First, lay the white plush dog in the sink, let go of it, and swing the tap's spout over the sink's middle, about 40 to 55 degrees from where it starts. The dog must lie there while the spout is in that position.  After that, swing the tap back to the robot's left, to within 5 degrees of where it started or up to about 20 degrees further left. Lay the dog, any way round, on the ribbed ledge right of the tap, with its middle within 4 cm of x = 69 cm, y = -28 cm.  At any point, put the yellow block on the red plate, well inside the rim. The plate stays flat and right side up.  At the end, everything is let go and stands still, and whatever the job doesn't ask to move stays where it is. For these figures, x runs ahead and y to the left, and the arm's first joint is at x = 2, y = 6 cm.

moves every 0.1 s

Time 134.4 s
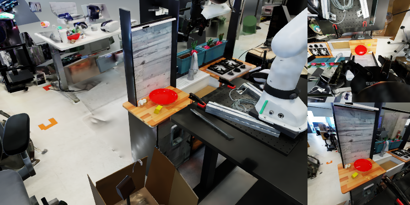C534 R545597519491598519422505438088e644497442

R495511501
R491522502500498500500
R485534504500497500500
R481543505499496500500
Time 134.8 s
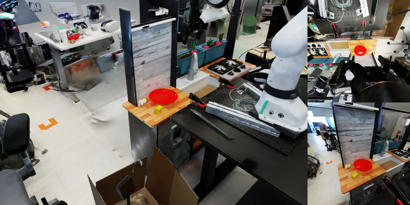C534 R542603518491598518423504437088e641496445

R479546507499496500500
R479547508499495499500
R478547510500495499500
R478547510500495499500
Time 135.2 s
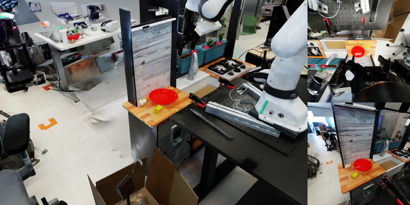C534 R537616519490598517427504432088e631494455

R482534509500497500500
R480533509499497500495
R478534510500496500495
R476539510500495500500
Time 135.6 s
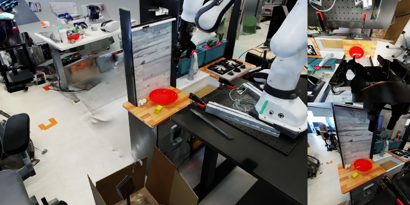C534 R533627520490598516430504429082e622494464

R480531508499497501500
R479534508498497501500
R477535509499496501500
R474540510499495501500
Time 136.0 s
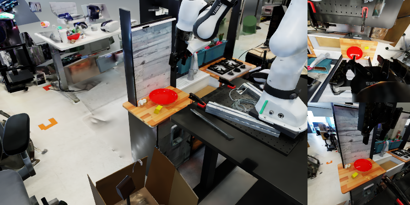C534 R529637521489598515434504425082e613496475

R479532508499497501500
R478535509498497501492
R477537511498496501492
R475542511499495501493
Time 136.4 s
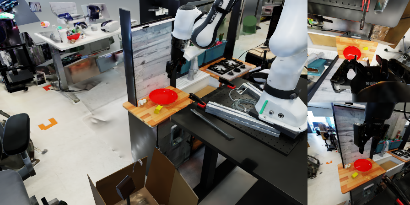C534 R525646522489599513437503422074e606500484

R479533509499497501500
R478536507499497501500
R477538507499496501500
R475542508500495501500
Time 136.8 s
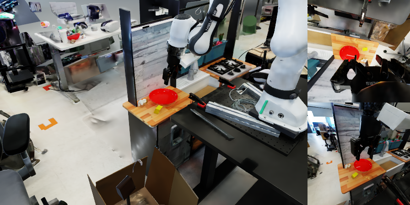C534 R520658524488599510442502419074e597507494

R479533507500497501500
R479536508500497501494
R478538509500497501494
R477543510500496501495
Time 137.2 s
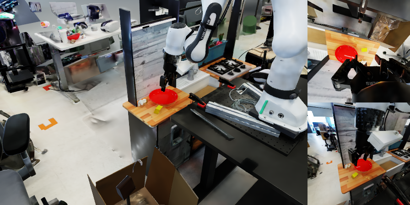C534 R517667524488599509445501417068e590514499

R481534508
R481537508
R482537509501498501500
R482537509
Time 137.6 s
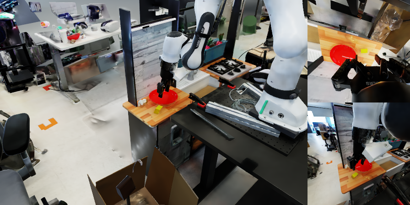C534 R512679526488599508447500415068e582523503

R483535508
R487525507501499501500
R489520507
R490517507
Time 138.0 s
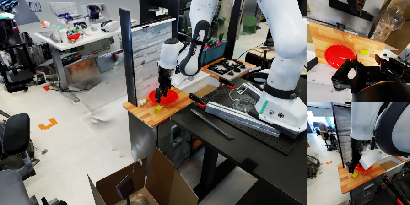C534 R510687526488599507448500414068e577530505

R491515507
R492514506
R493513505
R493512505
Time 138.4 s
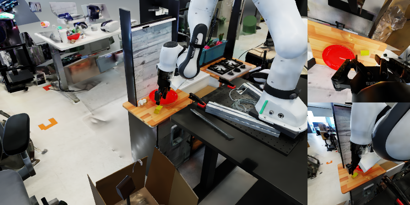C534 R509691527488599507449500414068e574534505

R493511505
R493511505
R494508505
R495506505
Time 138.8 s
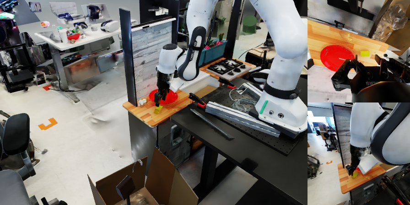C534 R509693527488599507449500414068e573536506

R495503505
R496501504
R496500504
R496500504
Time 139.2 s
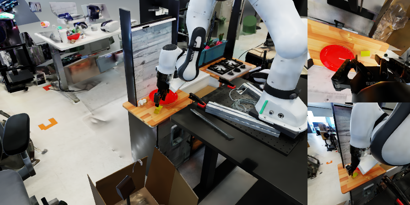C534 R508694527488599508449500414068e573537506

R497500503
R498501502
hold
hold
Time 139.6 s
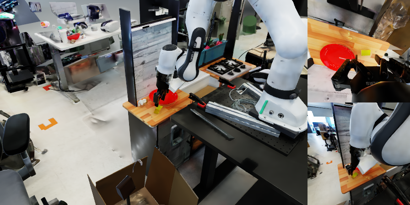C534 R508694528487599508448501414068e572537505

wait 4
R498509501
R497517502
R495522502
R495519502
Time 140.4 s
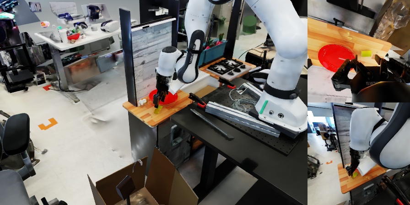C534 R507697528487599508449501414068e571540506

R495518502
R495515502
R496513502
R496512502
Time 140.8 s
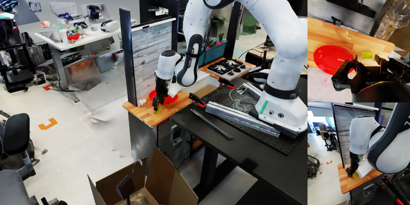C534 R506701529487599508449501414068e569544506

R496511501
R497511501
R497510501
R498508501
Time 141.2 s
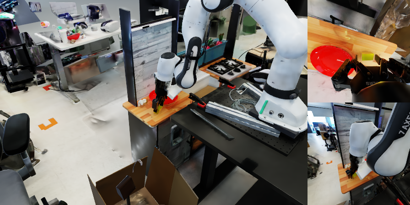C534 R506705529487599508449501414068e568547507

R498505501
R498502501
R498501501
R499501501500501500460
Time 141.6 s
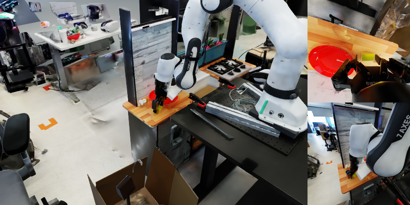C534 R505706529487599508449501414067e567548507

R500501500500501500460
R500501500500501500460
R500501499500500500460
R500501500499500500460
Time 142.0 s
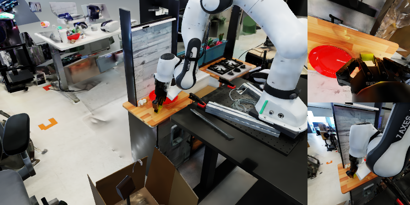C534 R505706529487599509449501414041e567548507

R500501500499500500460
R500501500499500500460
R500501500499500500460
hold
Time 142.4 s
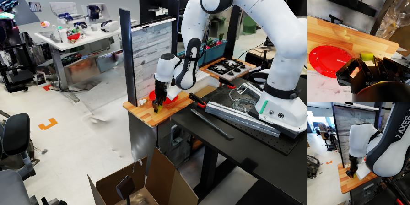C534 R505706529487599509448501415041e567548507

hold
R502489499
R504477499
R507465505
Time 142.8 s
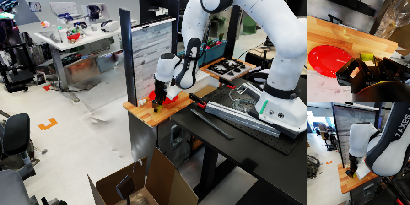C534 R505705529486599508448500415041e568548507

R512455511
R518456523
R523461532
R521471525
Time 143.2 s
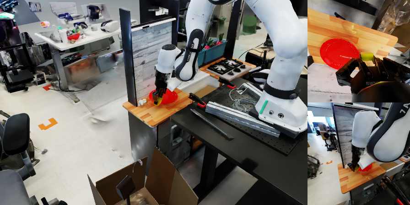C534 R505696536485599508448499415041e573542511

R521481528
R519488530
R517491535
R515494541
